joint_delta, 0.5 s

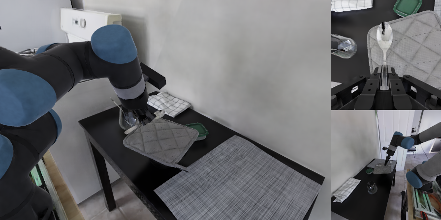R joints -223 -115 143 -123 -65 -46, 373 -22 194, 34 25 -91, 12 -97 -22, 8. Camera 114 -427 527, 56 64 -53, 76 -65 1

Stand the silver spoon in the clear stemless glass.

R680726235786469771492
